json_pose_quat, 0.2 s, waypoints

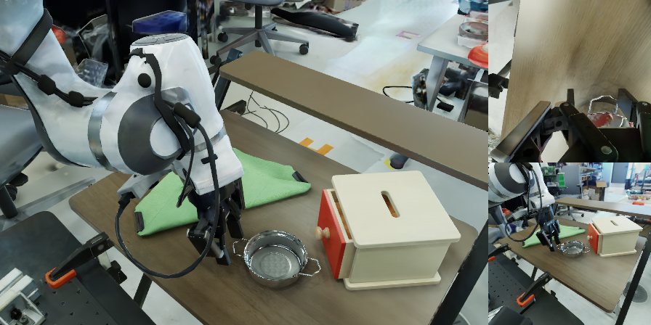R 494 2 32, 8 -23 -97, 90 44 -3, 56. Camera 217 -325 557, 53 56 -63, 73 -69 0
{"arm": {"position": [0.494, 0.002, 0.032], "rotation": [0.095, 0.522, 0.844, -0.075], "gripper": 0.056}}

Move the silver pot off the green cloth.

{"arm": {"position": [0.510, -0.002, 0.019], "rotation": [0.109, 0.525, 0.841, -0.072]}}
